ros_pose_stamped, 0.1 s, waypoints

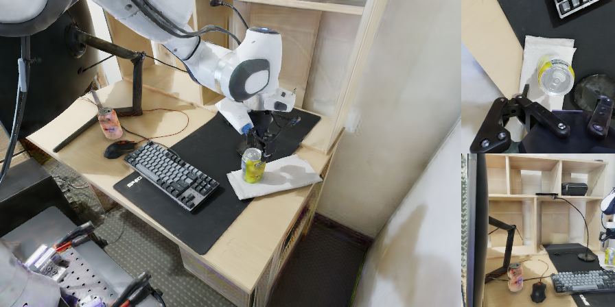R 621 -178 130, 1 -1 -100, 50 87 -1, 88. Camera 96 -457 623, 62 44 -65, 58 -81 0
pose: {position: {x: 0.6210, y: -0.1779, z: 0.1303}, orientation: {x: 0.256, y: 0.967, z: -0.005, w: 0.006}}
gripper: {position: 0.0884}

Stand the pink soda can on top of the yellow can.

pose: {position: {x: 0.6032, y: -0.1472, z: 0.1742}, orientation: {x: 0.214, y: 0.977, z: 0.005, w: 0.002}}
gripper: {position: 0.0881}
